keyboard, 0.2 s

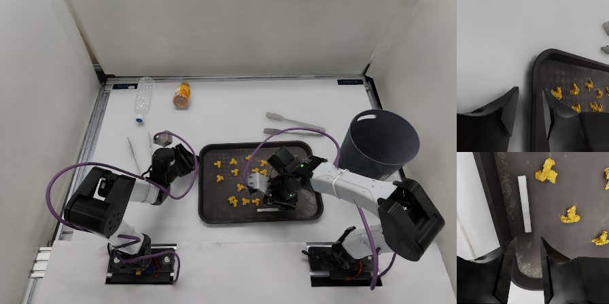R 145 894 344, -36 93 -1, 6 3 100, 28. L -145 900 516, 29 46 84, 80 -59 5, 34. Camera 945, -2 86 52, 100 2 0

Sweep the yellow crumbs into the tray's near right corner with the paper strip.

R> a1 f6 s1 q2 l1 x5 L> d2 f3 x1
